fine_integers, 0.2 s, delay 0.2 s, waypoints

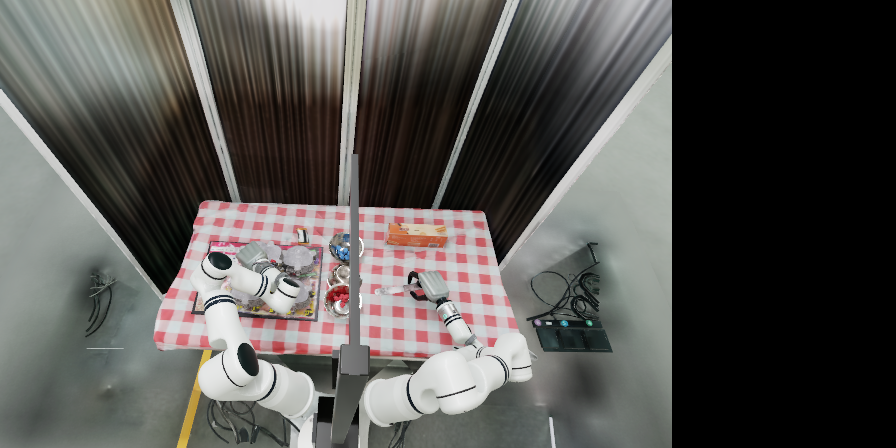R 415 -227 74, 7 74 -67, 89 26 38, 24, tips -22 100 109, -39 121 136, -35 88 77, -47 85 61, -66 89 51. L 447 274 145, 39 -37 -85, 69 72 0, 93, tips 9 76 135, 22 155 141, 29 86 94, 42 85 73, 60 88 60. Camera -195 20 1352, 56 2 -83, 7 -100 2
41481,-22709,7419,-13804,-21688,-10219,2390,-2151,9981,10903,-3905,12120,13605,-3479,8792,7685,-4734,8483,6139,-6608,8937,5056,44732,27411,14502,9731,24188,-2763,9277,869,7600,13481,2184,15497,14146,2877,8584,9433,4171,8534,7268,5963,8818,6039

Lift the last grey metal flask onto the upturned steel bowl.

41495,-22696,7509,-13818,-21674,-10206,0,-2203,9904,11070,-3902,12084,13594,-3479,8792,7685,-4734,8483,6139,-6608,8937,5056,45156,21034,14366,12410,23176,-3583,6836,868,7590,13486,2186,15481,14149,2877,8584,9431,4170,8534,7267,5962,8818,6038
